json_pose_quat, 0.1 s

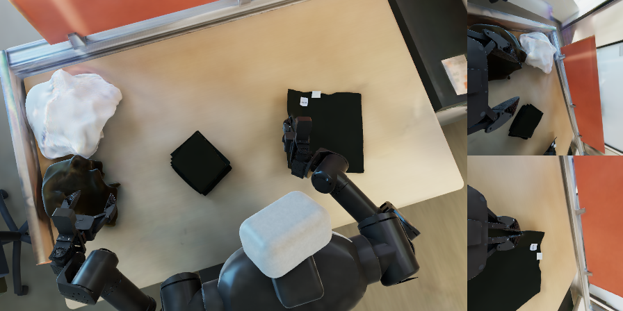R 463 -234 69, 72 -21 -66, -31 -95 -3, 9. L 376 450 243, 76 -30 -58, -37 -93 -1, 92. Camera 131 88 1397, 20 -6 -98, -29 -96 0
{"right": {"position": [0.463, -0.234, 0.069], "rotation": [0.052, 0.898, -0.149, 0.411], "gripper": 0.009}, "left": {"position": [0.376, 0.450, 0.243], "rotation": [0.082, 0.873, -0.169, 0.449], "gripper": 0.092}}

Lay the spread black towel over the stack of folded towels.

{"right": {"position": [0.478, -0.206, 0.123], "rotation": [0.015, 0.901, -0.093, 0.423], "gripper": 0.000}}
